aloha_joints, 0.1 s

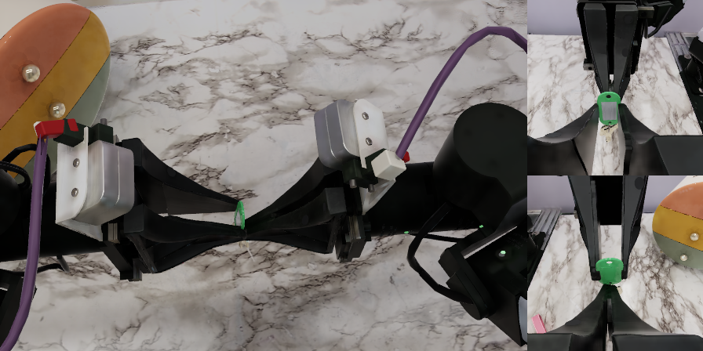R joints 25 91 56 35 -65 0, 305 1 251, 1 100 0, 100 -1 -1, 2. L joints -22 88 59 29 69 -1, 306 23 278, 1 -100 -1, -100 -1 2, 21. Camera 142 0 754, 38 -2 -92, -10 -99 -2
[-0.378, 1.538, 1.024, 0.503, 1.201, -0.011, 0.23, 0.435, 1.588, 0.970, 0.604, -1.133, -0.008, 0.02]

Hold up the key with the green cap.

[-0.361, 1.528, 1.012, 0.505, 1.217, -0.010, 0.19, 0.439, 1.578, 1.012, 0.460, -1.133, -0.083, 0.00]
